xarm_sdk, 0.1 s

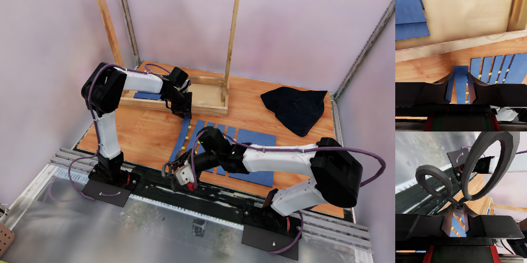R 43 54 127, -31 83 -47, 40 56 72, 26. L 362 121 47, 43 -27 -86, 0 -95 30, 36. Camera -325 -133 810, 61 18 -77, 28 -96 0
right.set_servo_cartesian([43.4, 54.5, 126.6, 123.0, -30.5, -177.9])
right.set_gripper_position(243)
left.set_servo_cartesian([362.3, 120.9, 47.1, 160.5, -24.4, 8.4])
left.set_gripper_position(340)

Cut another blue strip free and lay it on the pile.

right.set_servo_cartesian([56.2, 55.8, 124.6, 123.0, -30.3, -178.0])
right.set_gripper_position(0)
left.set_gripper_position(186)
